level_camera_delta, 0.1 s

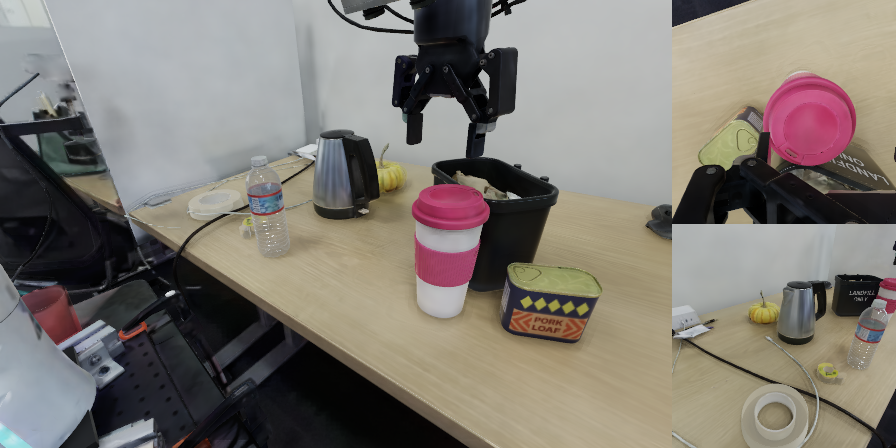R 119 116 392, 0 100 -3, -53 3 85, 89. Camera 356, -3 47 88, 100 6 0

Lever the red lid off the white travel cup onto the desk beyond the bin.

R514506500503500500500
